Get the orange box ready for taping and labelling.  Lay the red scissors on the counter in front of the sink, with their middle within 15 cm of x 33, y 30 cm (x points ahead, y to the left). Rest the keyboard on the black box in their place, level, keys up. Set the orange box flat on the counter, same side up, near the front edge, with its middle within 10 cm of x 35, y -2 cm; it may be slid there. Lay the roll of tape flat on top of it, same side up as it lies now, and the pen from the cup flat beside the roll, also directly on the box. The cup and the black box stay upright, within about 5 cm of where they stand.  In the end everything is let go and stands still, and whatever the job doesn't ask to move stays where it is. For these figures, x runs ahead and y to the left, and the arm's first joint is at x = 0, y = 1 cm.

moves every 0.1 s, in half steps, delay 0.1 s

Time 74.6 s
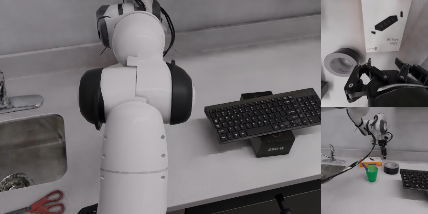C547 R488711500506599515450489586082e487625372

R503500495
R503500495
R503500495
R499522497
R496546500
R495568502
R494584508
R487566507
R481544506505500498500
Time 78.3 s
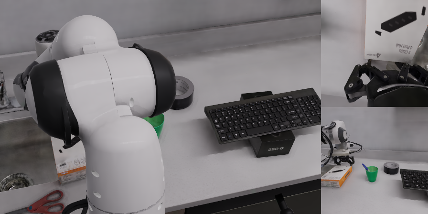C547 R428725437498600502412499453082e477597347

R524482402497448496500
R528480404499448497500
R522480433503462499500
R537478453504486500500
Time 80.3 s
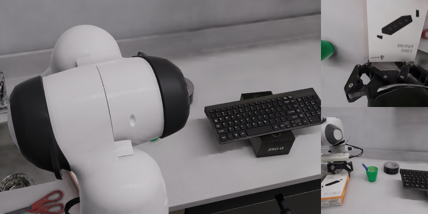C547 R446724412501600495415498447082e480586328

R496484516510500503500
R497486514508500502500
R498490508
R498494504
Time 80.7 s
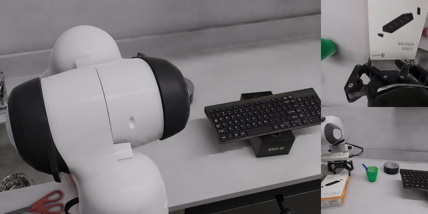C547 R446723414500600499415499447082e480586327

hold
hold
hold
hold
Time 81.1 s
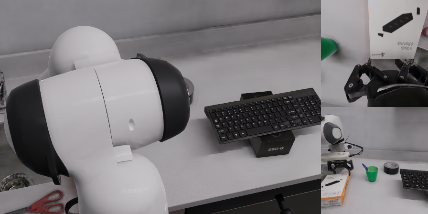C547 R446722414500600500415500447082e480586326

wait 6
R491462513
R483422525
R487408531488508496460
R492408530477518493460
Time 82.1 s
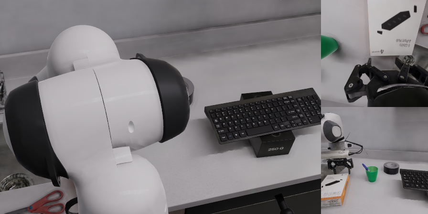C547 R445718416499600500415499448081e480586325

R504422529468528493463
R511436532463534493472
R524452537461538494480
R532462543459540493489
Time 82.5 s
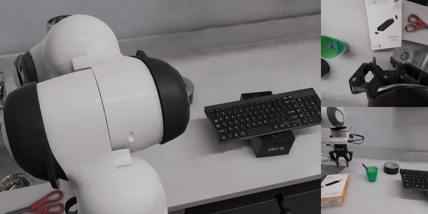C547 R445705418502599488409497459048e480586325

R540472545459540493500
R543476544459542493500
R548478542457542492500
R554480540457542492500
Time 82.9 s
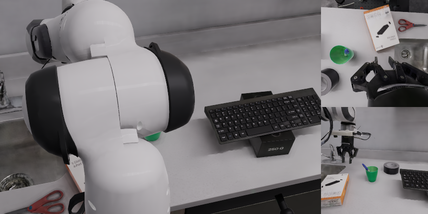C547 R452699422501595470403494478042e482590335

R559482538457542492500
R563486536459542493500
R566490533459542493500
R570494530458540490500
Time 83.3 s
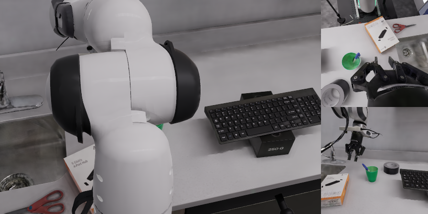C547 R461695426496588453400495499042e486596346

R573496528458540490500
R574500526458540490500
R573504523458542490500
R572506522459542488500
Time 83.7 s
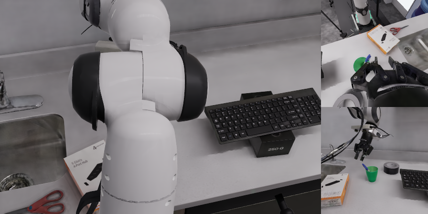C547 R471693428488579440402499518042e490604356

R551508519469530491500
R546510516470528489500
R541510512471526490500
R540508509472526488500
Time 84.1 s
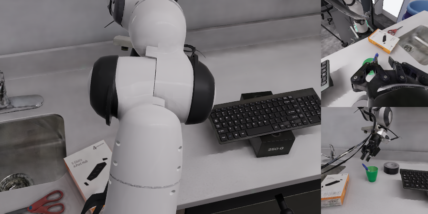C547 R480693429479570432406504533042e495614364

R538510508471524490500
R535512506474522489500
R529512505476520490500
R525514504476520490500
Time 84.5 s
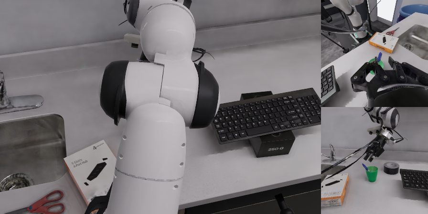C547 R485692430472563428410510543042e498620368

R521512504480516490500
R520512501474522489500
R521512499468528488500
R519512498471524490500
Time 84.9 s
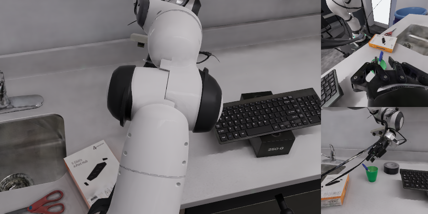C547 R487693430466558425415515550042e500626371

R516516499478516491500
R512516499485508490500
R505512498489504490500
R503508499491502491500
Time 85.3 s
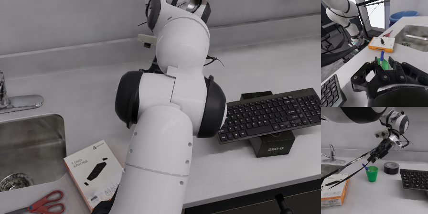C547 R489693430460552425419519555042e503631373

R502506496491500491500
R502508496492500494500
R501510498494500495500
R500508500
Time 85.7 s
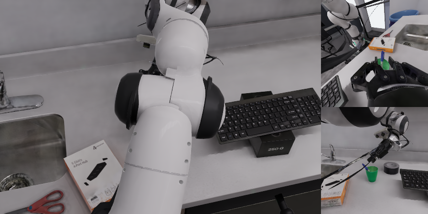C547 R489694430462551423420523555042e503633374

R502504501
hold
R502496501
R501496498
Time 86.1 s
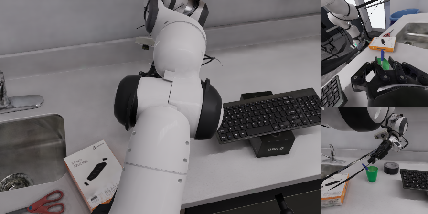C547 R489695430462551422420525555042e502635375

hold
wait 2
R488508483
R478518469
R471526459
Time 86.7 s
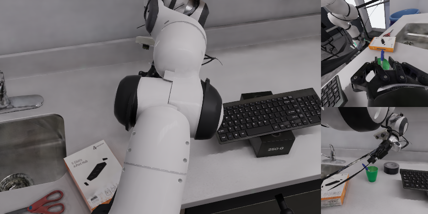C547 R489695430462550422420524555042e502635374

R470526452
R475520452
R478516454
R486510462
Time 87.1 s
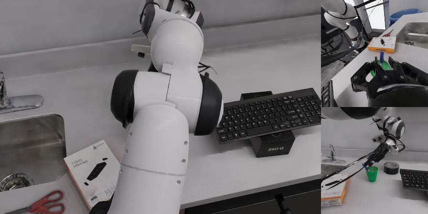C547 R485699425461549422421526555042e501629372

R489508468506500501500
R494506477506500501460
R496504482506500501460
R497504487508498502461
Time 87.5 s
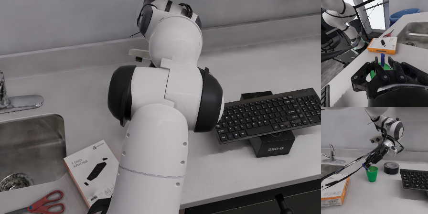C547 R484700422461548422421526555035e500625370

R498504490508498502470
R497504492508498502479
R499502493506498501487
R500502491504498502488
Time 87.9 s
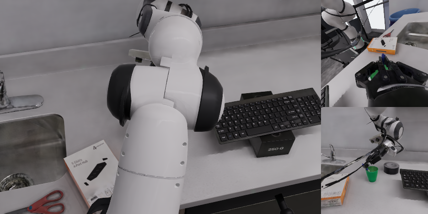C547 R483700422461549422421525556013e500623369

R500502491502498501488
R499504493
R500504496
R501504498
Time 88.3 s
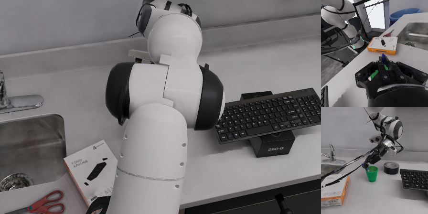C547 R483700421461550423420524556013e500621368

hold
R502472501
R502442501
R502414501
R500392500
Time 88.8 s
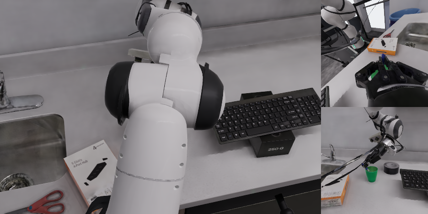C547 R483698421461551423420523556013e500620367

R499382502
R498382504
R500416504
R499450506496504500490
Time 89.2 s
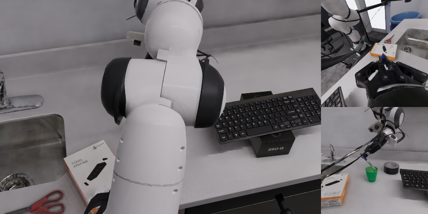C547 R483682420462552424419522555013e499615364

R499476506494504499490
R498490504492504498490
R498490504492502498490
R498490504491502500490
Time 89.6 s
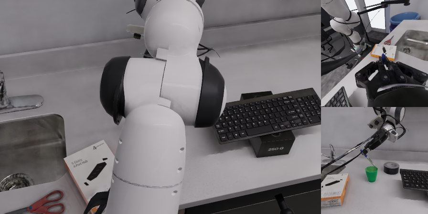C547 R484679420462553424420522556013e499614363

R499494506494502499490
R500498509
R502500510
R501500507
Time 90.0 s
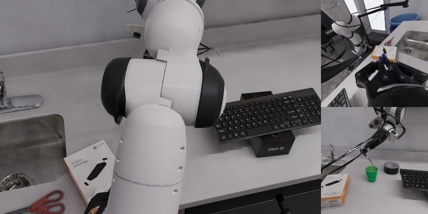C547 R483678420461550423420524556013e499615364

R500498504
hold
hold
hold
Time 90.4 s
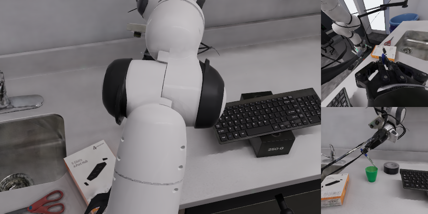C547 R484678421461550423421524556013e499616365

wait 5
R477504484510502494490
R453508470520504487490
R433514455530506479490
R421512438538508474490
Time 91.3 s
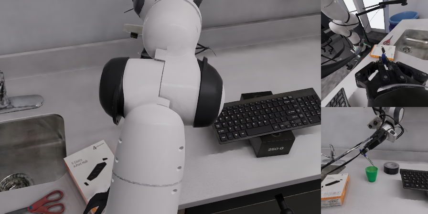C547 R480679421462554425422524557013e497613362

R420514427541508471490
R427518417544510470490
R436530414545510469490
R443540413545510469490
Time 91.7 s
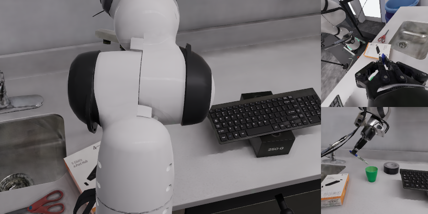C547 R467681417467571438427522564013e490597347

R448550416545510469490
R452556418545508469490
R456560422545506469490
R459560426544506470490
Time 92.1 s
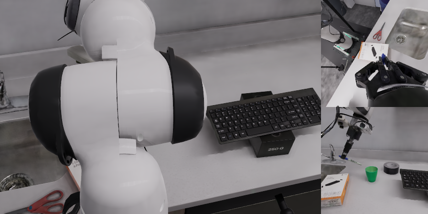C547 R456687409474585455434519573013e484587328

R462560432541506471490
R464560437540506473490
R468558444540506473490
R471556450539504475490
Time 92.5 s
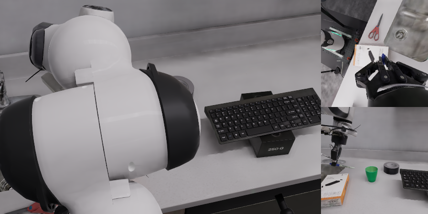C547 R446696400483594471440513579013e481583314

R487538462529502481490
R493534470529502483490
R496532480528502485490
R500528487525500486490
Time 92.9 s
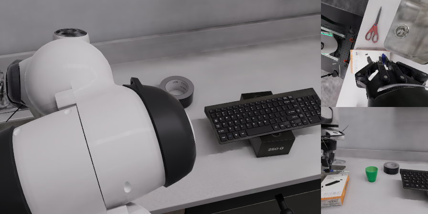C547 R441703395490598483444509582013e480582306

R500526487523500485490
R503522490522498487490
R504520493520498487490
R505514494519496489490
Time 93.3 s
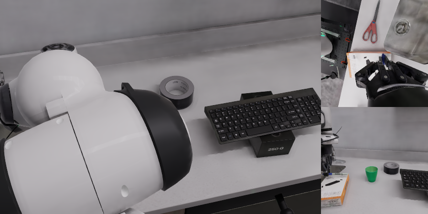C547 R439708393494599490447505584013e479581303

R506512496516496490490
R505510498516496490490
R507510499515496492490
R506506501514496494490
